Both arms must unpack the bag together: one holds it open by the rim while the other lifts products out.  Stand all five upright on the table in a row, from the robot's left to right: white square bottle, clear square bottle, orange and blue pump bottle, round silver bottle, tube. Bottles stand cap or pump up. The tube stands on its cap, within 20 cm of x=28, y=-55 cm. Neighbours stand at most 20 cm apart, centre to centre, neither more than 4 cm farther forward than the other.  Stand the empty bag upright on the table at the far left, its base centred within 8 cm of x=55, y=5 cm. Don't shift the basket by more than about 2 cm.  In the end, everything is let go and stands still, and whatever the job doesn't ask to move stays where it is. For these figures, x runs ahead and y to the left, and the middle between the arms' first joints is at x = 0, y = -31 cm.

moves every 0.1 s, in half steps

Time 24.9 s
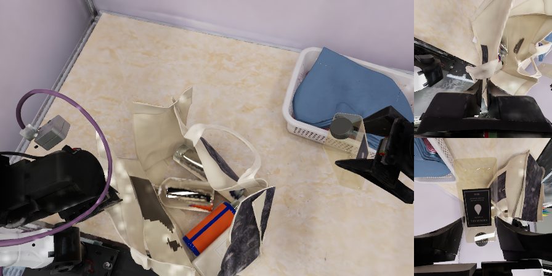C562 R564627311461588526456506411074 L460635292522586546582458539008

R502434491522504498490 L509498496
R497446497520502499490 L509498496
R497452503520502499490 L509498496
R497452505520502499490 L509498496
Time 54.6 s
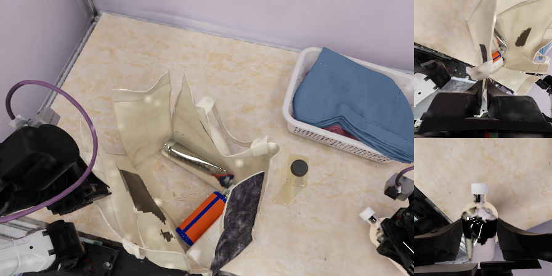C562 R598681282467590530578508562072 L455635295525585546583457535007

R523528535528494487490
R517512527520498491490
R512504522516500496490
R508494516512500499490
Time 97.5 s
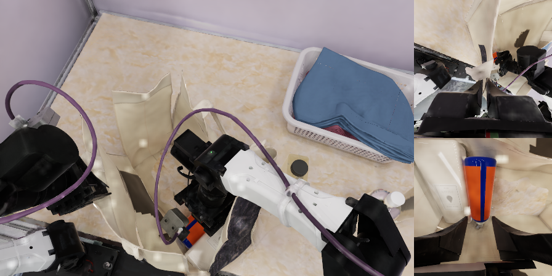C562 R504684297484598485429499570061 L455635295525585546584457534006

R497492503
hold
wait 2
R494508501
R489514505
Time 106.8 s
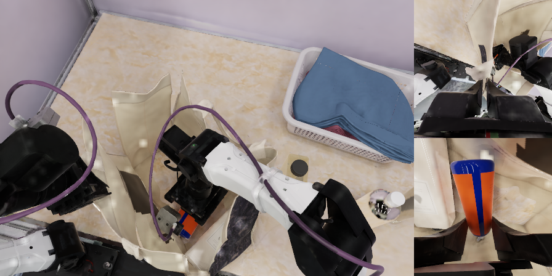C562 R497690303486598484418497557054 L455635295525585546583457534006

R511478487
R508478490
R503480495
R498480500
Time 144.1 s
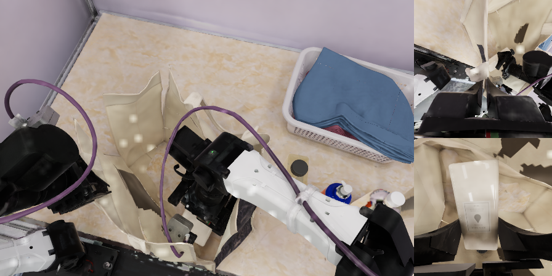C562 R501675301483598495416488552076 L455634296525584548583456534006

R404288578578520563490 L503502495
R420266566581522576490 L503504495
R425246564582522589490 L503504495
R450242556576520588490 L503504495
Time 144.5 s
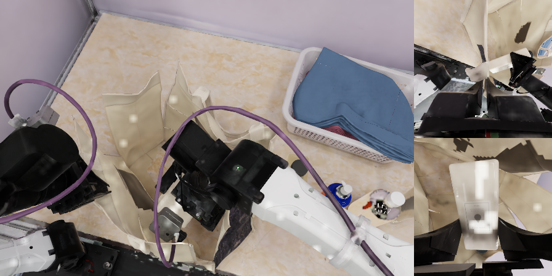C562 R494653305463590523425456550076 L455634296525584548583457534006

R475242550568520582490 L503504497
R494252543559518572490 L501502498
R507258535554516565490 L501504498
R507270535548514560490 L503504495
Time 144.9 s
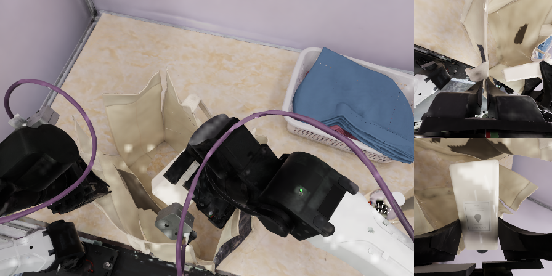C562 R497632305450577539437437545076 L455634296525584548583457534006

R509276535546512559490 L503502497
R503304530542510553490 L503502497
R498330525539508548490 L503502497
R487356524536506543490 L503502497
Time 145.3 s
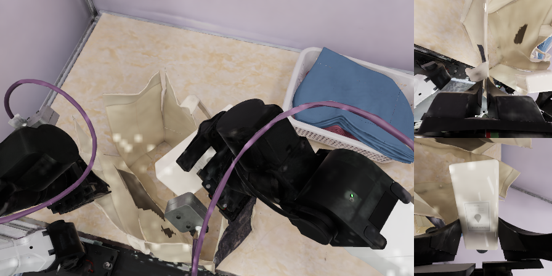C562 R501621306446571545443430543076 L455634296525584548583457534006

R482368525533504541490 L503502497
R478370528533504541490 L503502497
R476368529534504543490 L503502497
R474368529536504543490 L501502498
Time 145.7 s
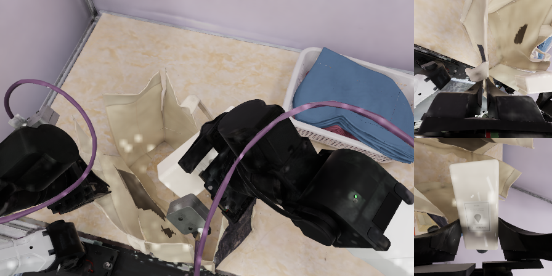C562 R502621306447572544442431543076 L455634296525585547583457534006

R473368532536504543490
R472374530535504541490
R474388529533504539490
R474412527527504532490
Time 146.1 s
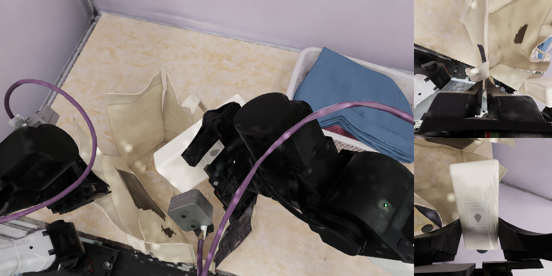C562 R502611306441564550449423539076 L455635295525585547583457534006

R472438528521502526490
R468456529518502520490
R470468526514500515490
R473474523512500514490
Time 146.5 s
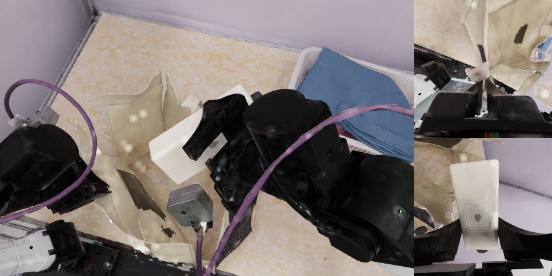C562 R501607307438558553454419536076 L455635295525585547583457534006

R478482520509500510490
R480488518506500509490
R485494512503500505490
R489500507
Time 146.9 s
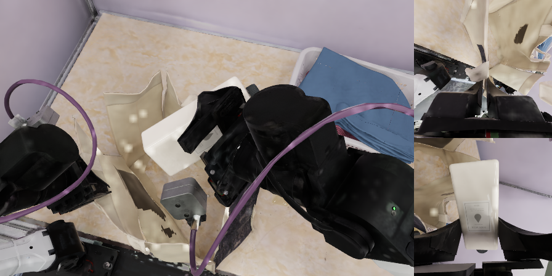C562 R499605310436554555457416533076 L455635295525585547583457534006

R495502503
hold
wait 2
R505496497 L500496502
R510490498501500496490 L500492506
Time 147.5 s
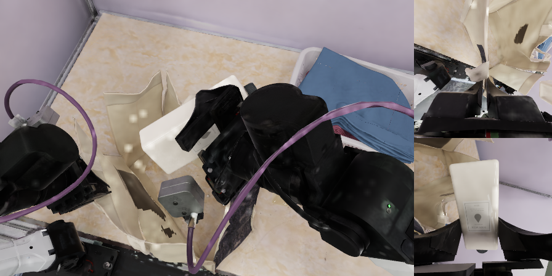C562 R498604310436553555458415533076 L455635295525585547583457535006

R518476498500502494490 L495478520
R528464497500504492490 L492462535
R540462496501508487490 L488454557504498501495
R550470496500510484490 L485452572508498500495
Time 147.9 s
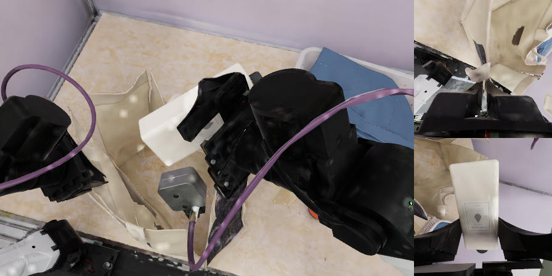C562 R500597311436551558460414532076 L453633301521588543582460541006

R560490493498512478490 L482460591513502501495
R564506494495512472490 L480462608518506499495
R569518495495514470490 L481462629524516498495
R569522497494514468490 L482460643532524496495
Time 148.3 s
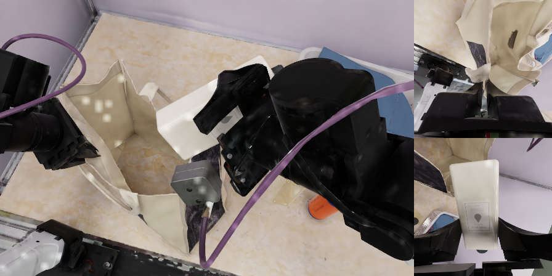C562 R506594311443555562457417535076 L448632314518590539581464546006

R571522496496514468490 L481458655536524497495
R571520496496514468490 L481456662541522498495
R571518496498514468490 L480456666541518500495
R571518496498514468490 L475454669544512501495
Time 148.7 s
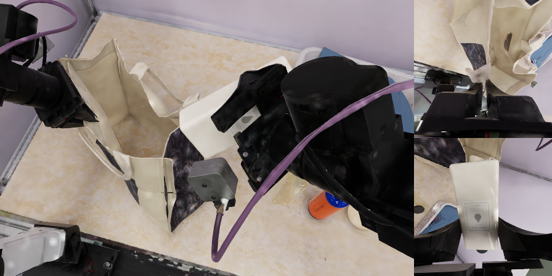C562 R514595311453560565453421539076 L445634332522590538584463540006

R557528498494514468490 L471452672544510503495
R545536499490514469490 L468452677544510503495
R535564508482520463490 L465452678545510505495
R528592514477528456490 L463454681545508505495
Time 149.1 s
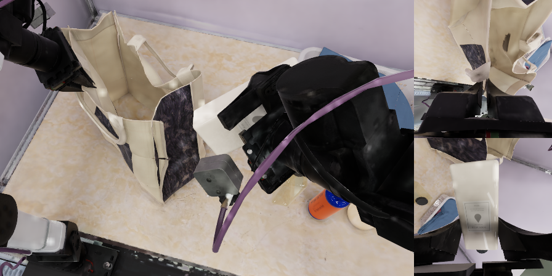C562 R518598313463565566449426544076 L441634353525588541585460535006

R532624521472540445490 L463456679545506505495
R536644522469548436490 L462456677543504508495
R542652520473552426490 L460458675543504508495
R552656518477556419490 L458460676542504510495
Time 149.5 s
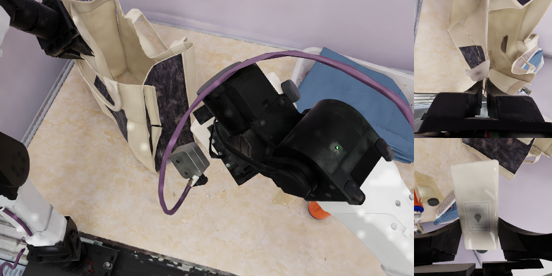C562 R516617320490578562446444562076 L436634374526585545585458530006

R561656513488550412490 L457470666539502509495
R568650508494544404490 L459480655537502509495
R571638496506528400490 L463488625532500511495
R565622496513512398490 L465488606530500511495
